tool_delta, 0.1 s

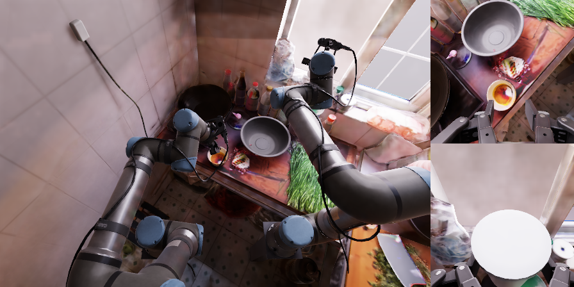R 477 608 817, 41 56 72, 87 -1 -49, 79. L 13 782 505, 36 89 29, 26 20 -94, 49. Camera 1809, 1 84 54, 100 -1 0

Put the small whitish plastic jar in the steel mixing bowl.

R505490475500500500459 L500500500500500500499
